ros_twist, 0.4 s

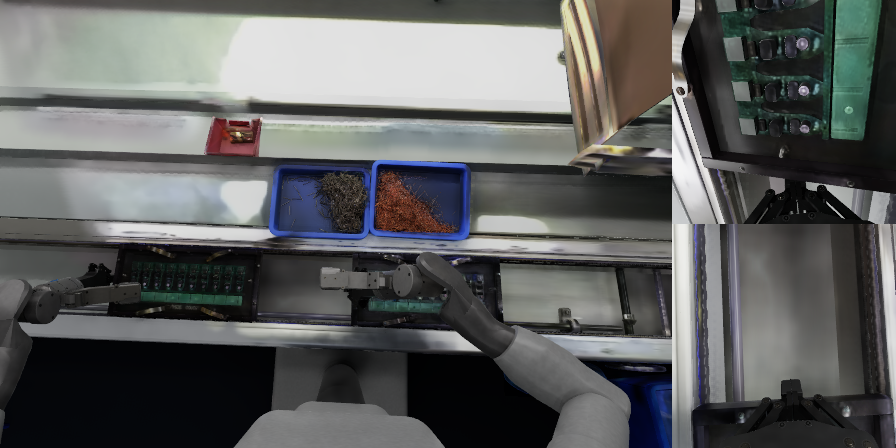R 284 -4 3, 0 49 -87, 100 2 1, 0. L 283 565 -1, 28 2 -96, -96 -1 -28, 0. Camera 217 8 917, 24 2 -97, 5 -100 -1

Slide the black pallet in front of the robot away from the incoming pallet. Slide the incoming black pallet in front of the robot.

right_twist: {linear: {x: 0.001, y: -0.141, z: -0.002}, angular: {x: 0.00, y: 0.00, z: 0.00}}
right_gripper: {position: 0.000}
left_twist: {linear: {x: 0.001, y: -0.120, z: 0.000}, angular: {x: -0.01, y: 0.07, z: 0.00}}
left_gripper: {position: 0.000}
